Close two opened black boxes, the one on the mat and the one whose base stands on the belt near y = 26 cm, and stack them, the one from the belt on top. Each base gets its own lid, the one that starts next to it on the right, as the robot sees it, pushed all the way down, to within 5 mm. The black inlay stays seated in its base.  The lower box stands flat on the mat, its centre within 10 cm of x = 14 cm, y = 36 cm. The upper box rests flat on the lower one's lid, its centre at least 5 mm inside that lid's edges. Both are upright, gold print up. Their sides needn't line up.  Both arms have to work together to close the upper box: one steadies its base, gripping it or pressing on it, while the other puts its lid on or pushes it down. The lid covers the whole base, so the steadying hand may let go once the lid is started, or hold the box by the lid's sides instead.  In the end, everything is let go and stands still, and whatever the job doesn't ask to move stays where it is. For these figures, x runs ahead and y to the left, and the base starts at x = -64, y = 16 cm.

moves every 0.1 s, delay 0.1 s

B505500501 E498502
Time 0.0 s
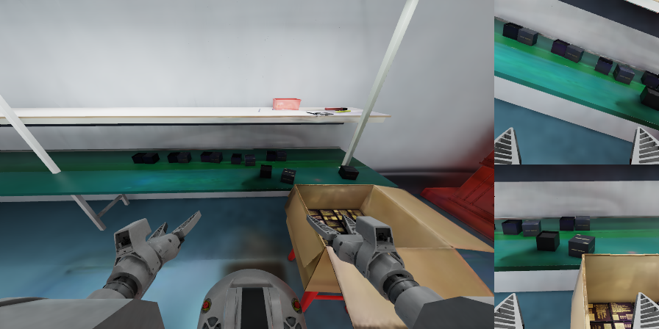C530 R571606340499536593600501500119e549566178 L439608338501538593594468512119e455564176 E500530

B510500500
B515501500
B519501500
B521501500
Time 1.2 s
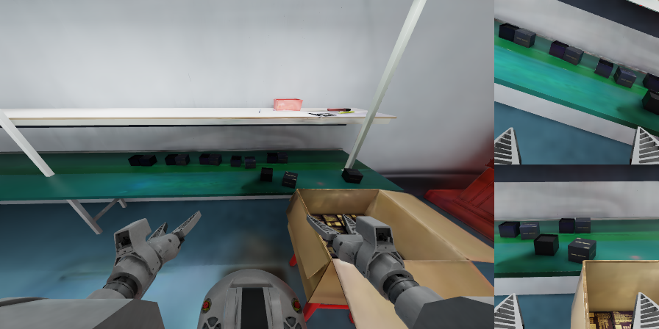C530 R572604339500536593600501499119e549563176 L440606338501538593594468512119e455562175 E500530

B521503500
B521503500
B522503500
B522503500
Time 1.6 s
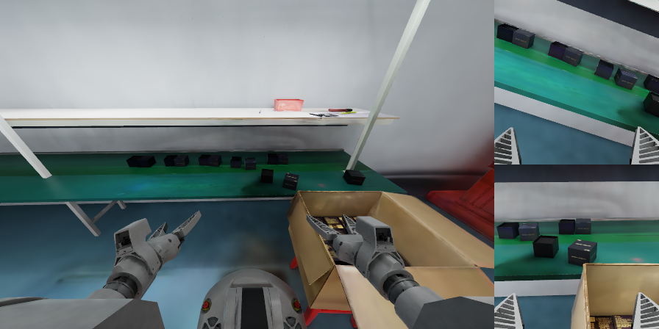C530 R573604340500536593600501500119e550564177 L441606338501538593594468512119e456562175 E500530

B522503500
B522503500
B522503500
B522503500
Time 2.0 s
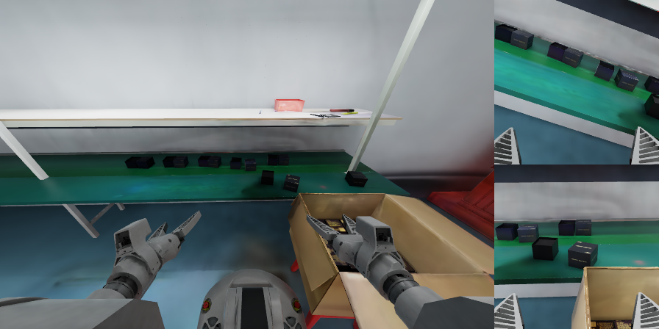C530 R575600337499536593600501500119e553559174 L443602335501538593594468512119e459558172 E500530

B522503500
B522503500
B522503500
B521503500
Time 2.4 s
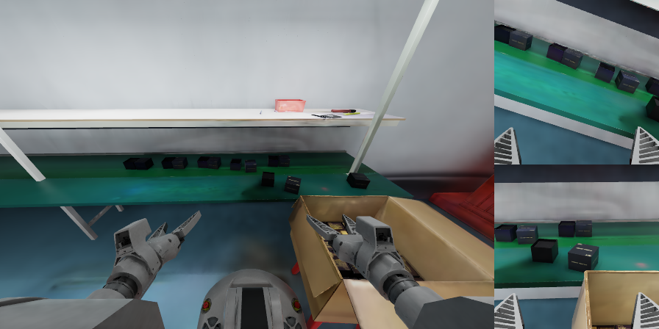C530 R573605339499536593600501501119e553564176 L442607336500538593594468513119e459563174 E500530

B521503500
B521503500
B522503500
B522503500
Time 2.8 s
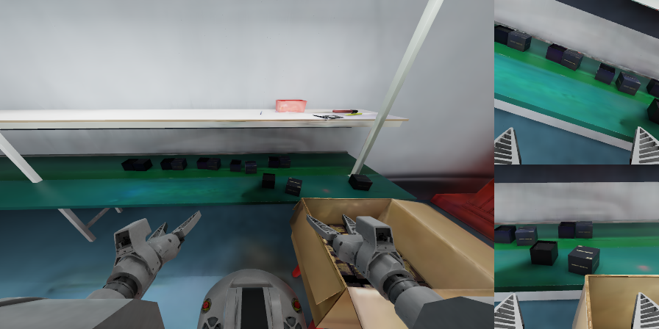C530 R571603339500536593600501500119e549563176 L439606337501538593594468512119e455561174 E500530

B522503500
B522503500
B522503500
B522503500
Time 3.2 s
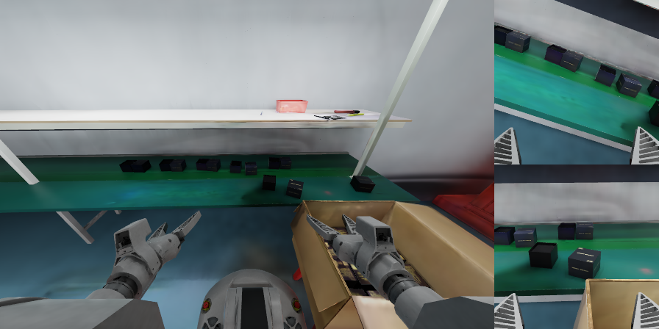C530 R571606337499536593600501501119e549565174 L439608335500538593594468513119e456564172 E500530

B522503500
B522503500
B522503500
B521503500
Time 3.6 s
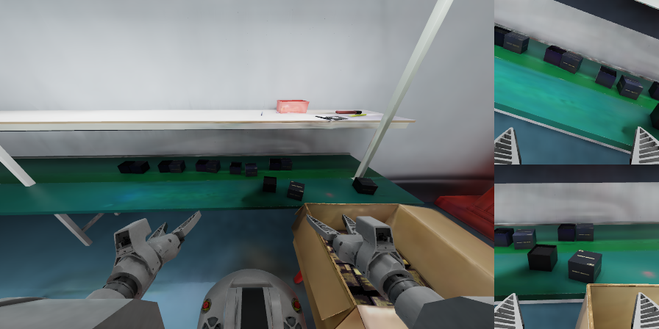C530 R570606337500536593600501499119e547565174 L438608336501538593594468512119e453564173 E500530

B521503500
B521503500
B522503500
B522503500
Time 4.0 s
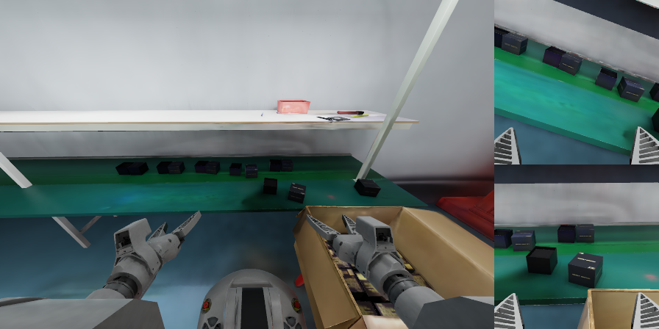C530 R569607333500536593600501500119e547567170 L438609331501538593594468512119e453565168 E500530

B522502500
B522502500
B522503500
B522503500
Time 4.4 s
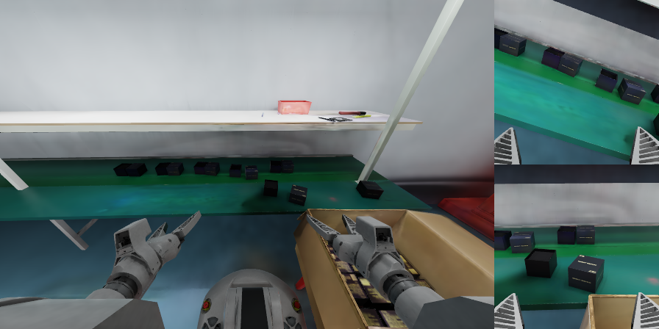C530 R570609339499536593600501500119e549568176 L438611337501538593594468512119e455567174 E500530

B522503500
B522503500
B522503500
B522503500
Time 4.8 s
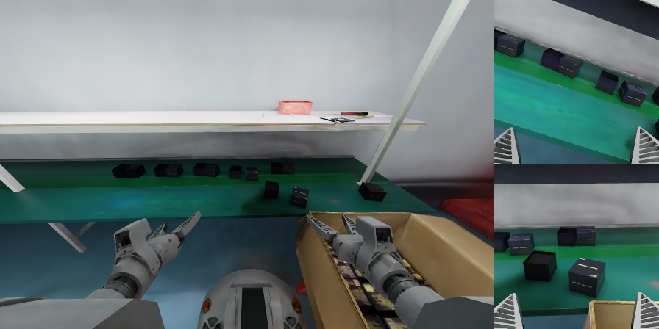C529 R571604338500536593600501500119e549564175 L440606336501538593594468512119e455562173 E500530

B522503500
B522503500
B521503500
B521503500
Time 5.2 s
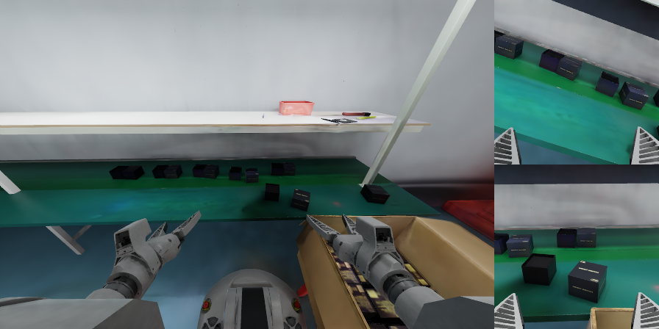C530 R577606339499536593600501501119e557565176 L445608336500538593594468513119e463564174 E500530

B521503500
B522503500
B522503500
B522503500
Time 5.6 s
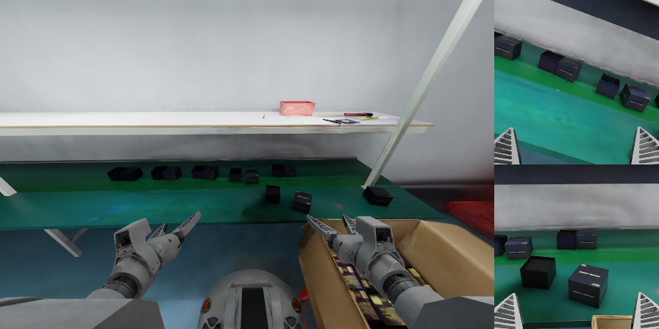C530 R572604339499536593600501501119e551563175 L441606336500538593594468513119e457562173 E500530

B522503500
B522503500
B522503500
B522503500
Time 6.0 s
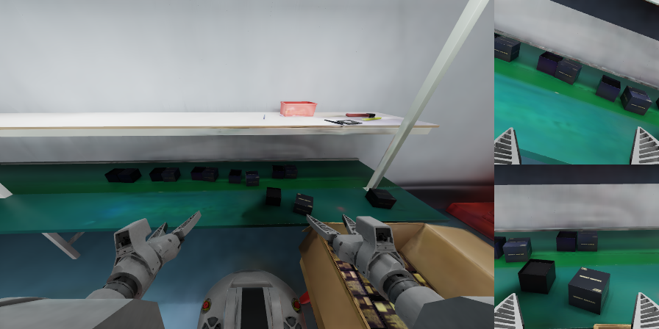C530 R571602334501536593600501499119e547561172 L439604334502538593594468511119e453559171 E500530

B522503501
B522503500
B522503500
B521503500
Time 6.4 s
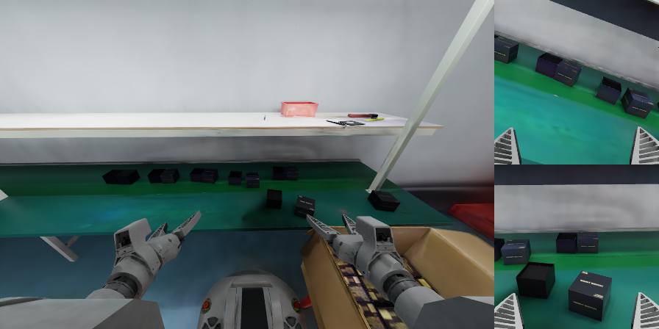C530 R572602337499536593600501501119e552561174 L440604334500538593594468513119e458560171 E500530

B521503500
B521503500
B522503500
B522503500
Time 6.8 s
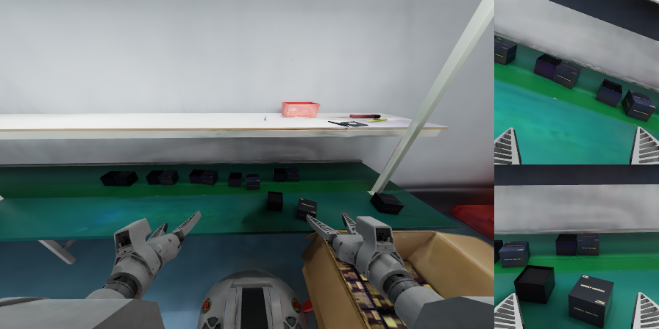C530 R572604337499536593600501500119e551564174 L441607336501538593594468512119e457562173 E500530

B522503500
B522503500
B522503500
B522502500
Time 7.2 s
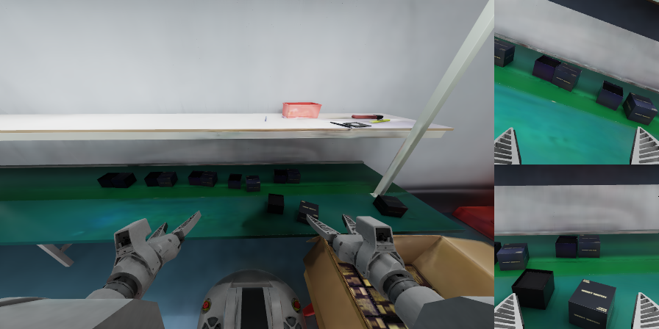C530 R573606339499536593600501500119e552565176 L442608337501538593594468512119e458564174 E500530

B522502500
B522503500
B522503500
B522503500
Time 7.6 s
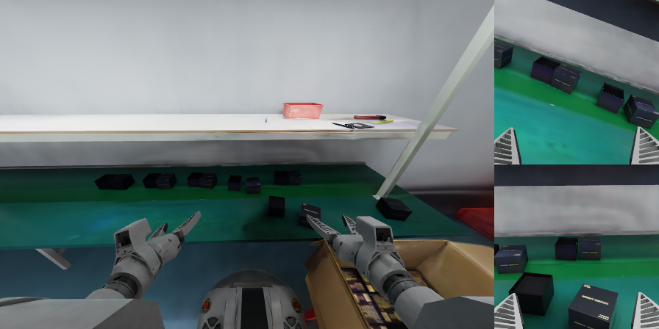C530 R574605340500536593600501499119e551564177 L442607339501538593594468512119e457563176 E500530

B521503500
B521503500
B521503500
B522503500
